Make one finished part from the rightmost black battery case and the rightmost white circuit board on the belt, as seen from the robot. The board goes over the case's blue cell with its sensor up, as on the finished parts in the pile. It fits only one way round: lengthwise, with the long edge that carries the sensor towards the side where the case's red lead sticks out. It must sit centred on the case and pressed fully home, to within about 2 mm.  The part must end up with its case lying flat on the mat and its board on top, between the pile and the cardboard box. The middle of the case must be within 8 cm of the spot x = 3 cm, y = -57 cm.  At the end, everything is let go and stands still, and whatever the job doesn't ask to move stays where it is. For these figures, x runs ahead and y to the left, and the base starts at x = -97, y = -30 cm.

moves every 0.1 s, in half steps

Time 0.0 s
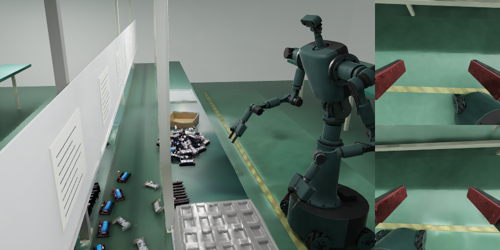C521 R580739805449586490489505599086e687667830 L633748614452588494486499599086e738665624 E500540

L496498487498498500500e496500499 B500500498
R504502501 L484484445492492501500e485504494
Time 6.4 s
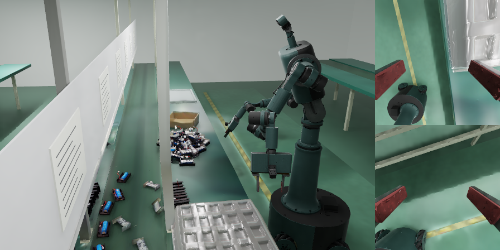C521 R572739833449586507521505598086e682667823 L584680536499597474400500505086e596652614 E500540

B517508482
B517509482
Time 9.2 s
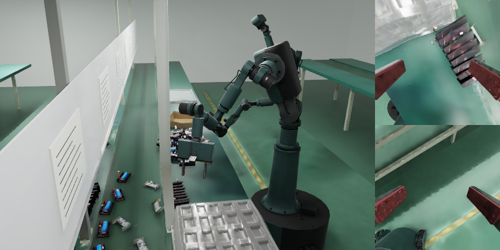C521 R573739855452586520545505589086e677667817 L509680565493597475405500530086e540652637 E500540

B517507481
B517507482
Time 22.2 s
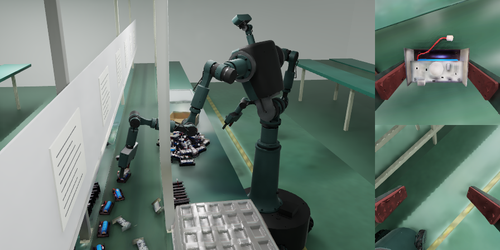C521 R578739874458586529563505578086e672667814 L422709623474597504517500599070e506657648 E500540

L501508502502502499490
L501506502
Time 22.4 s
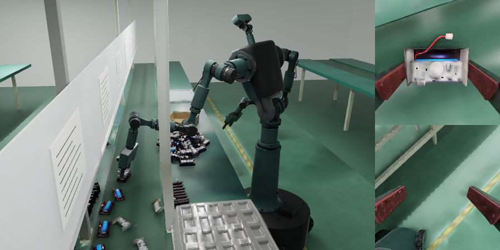C521 R578739874458586529563505578086e672667814 L422710624475597505518499598070e506657648 E500540

L501508502
L500508500
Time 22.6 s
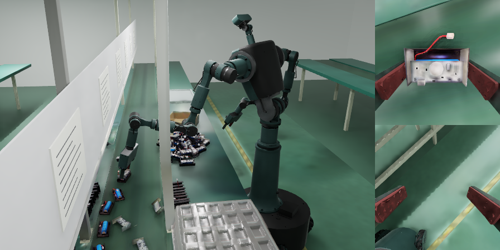C521 R578739874458586529563505578086e672667814 L422711624475597505518499598070e506657648 E500540

L502506499
L502506499
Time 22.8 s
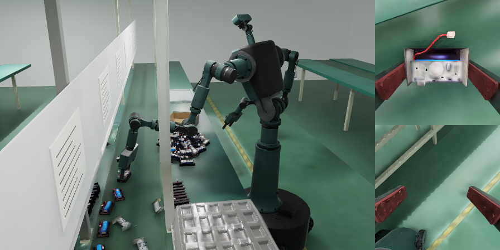C521 R578739874458586529563505578086e672667814 L422711624475597505518499598070e506657647 E500540

L500508500
L500508500
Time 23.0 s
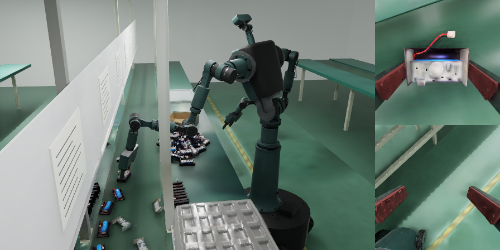C521 R578739874458586529563505578086e672667814 L422711624475597505518499598070e507657647 E500540

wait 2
L499494498
L499484498
L500480500
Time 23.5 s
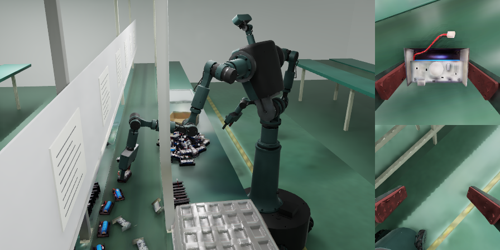C521 R578739874457586529563505578086e672667814 L422711623475597505518499598070e507657647 E500540

L500480500
L503478500
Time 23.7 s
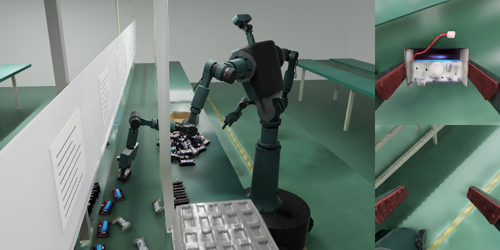C521 R578739874457586529563505578086e671667814 L423709623475597505518499598070e506657647 E500540

L505474504
L505474504
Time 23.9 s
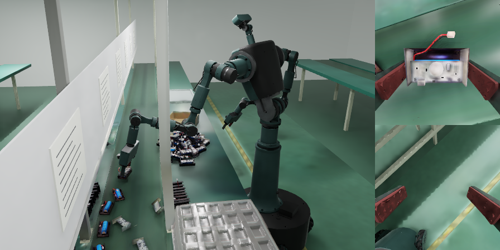C521 R578739874457586529563505578086e671667814 L423706623475597505518499598070e506657647 E500540

L505474504
L505474504
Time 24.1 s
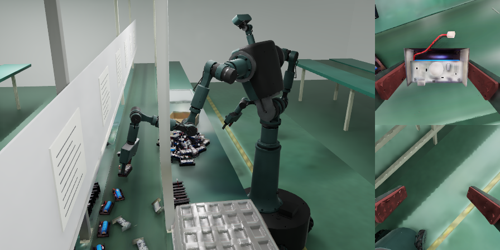C521 R578739874457586529563505578086e671667814 L424703624475597505518499598070e506656647 E500540

L504482502
L508484504
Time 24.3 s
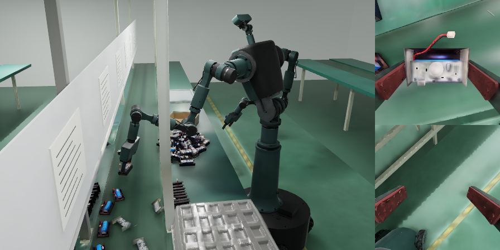C521 R578739874457586529563505578086e671667814 L424701624475597505518500598070e506656648 E500540

L512480509
L514480512
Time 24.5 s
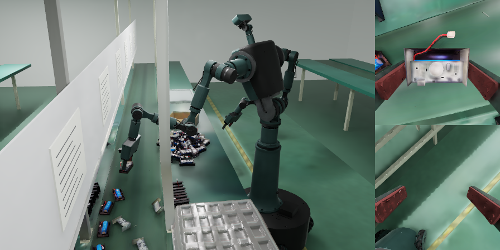C521 R578739874457586529563505578086e671667814 L426698625475597505518500598070e506657648 E500540

L516480511
L514480509
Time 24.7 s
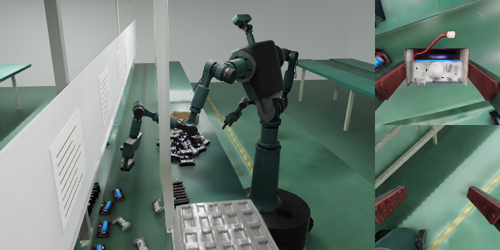C521 R578739874457586529563505578086e671667814 L427696626475597505518500598070e506657649 E500540

L514480509
L509488506
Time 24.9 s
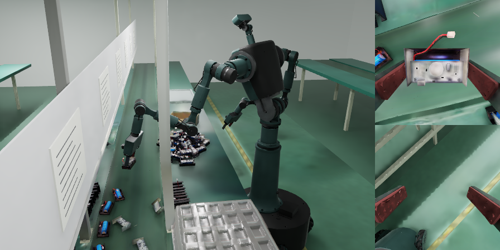C521 R578739874457586529563505578086e671667814 L429694627475597505518500598070e507657650 E500540

hold
hold
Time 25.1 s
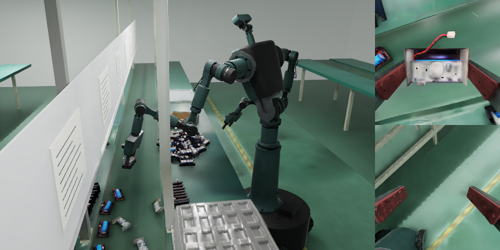C521 R578739874457586529563505578086e671667814 L429694627475597505518500598070e507657650 E500540

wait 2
L498500507e501500502
L491500524501504502490e498500504
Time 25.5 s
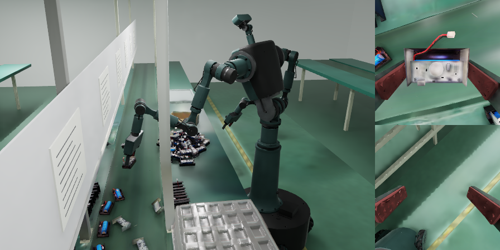C521 R578739874457586529563505578086e671667814 L428694628475597505518500598070e507657650 E500540

L482500546501512502490e496500508
L476498571500518500490e491498512
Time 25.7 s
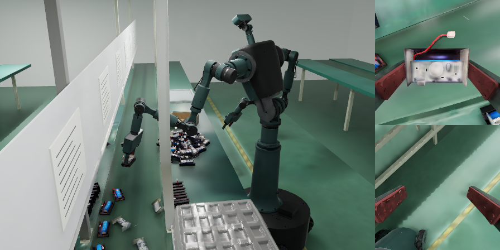C521 R578739874457586529563505578086e671667815 L426694634475597507524500597070e506657651 E500540

L472496596501522502490e488496514
L472496616503526500490e488496517
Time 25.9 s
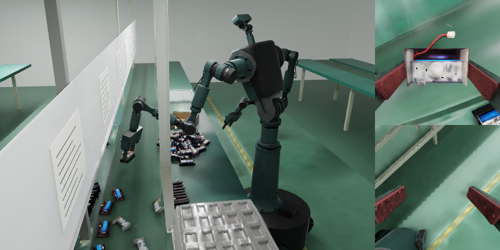C521 R578739874457586529563505578086e671667815 L423693646476597509532499595070e505657653 E500540

L477496635503530500490e486494521
L484494652503534500490e484494525
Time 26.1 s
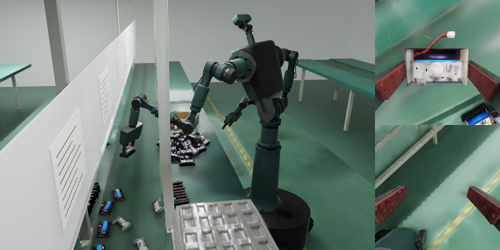C521 R578739874457586529563505578086e671667815 L421693661477596513543498590070e503656655 E500540

L497494665503538500490e483492528
L508490674503540500490e483492530
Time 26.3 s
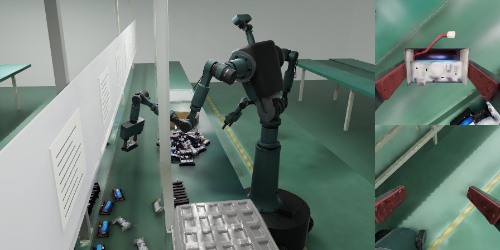C521 R578739874457586529563505578086e671667815 L421692680479596518556497583070e501655658 E500540

L523488680503542500490e482490533
L542488682501542502490e485490536
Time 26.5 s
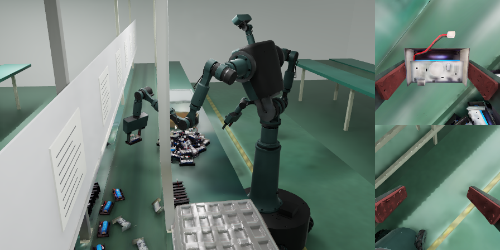C521 R578739874457586529563505578086e671667815 L425691700482596522569497573070e499654662 E500540

L560488680501542502490e486490538
L574488672501544502490e487488540
